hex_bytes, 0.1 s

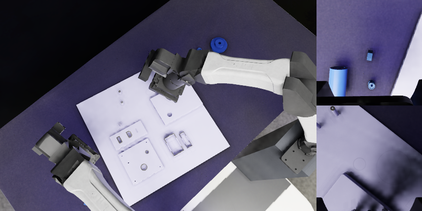R 47 846 308, -34 93 13, 37 0 93, 41. L -216 819 69, -27 94 22, 63 0 78, 40. Camera 880, 0 95 30, 100 0 0

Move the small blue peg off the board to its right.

8008008008008008007AC7F27FE8077FE7F2803753
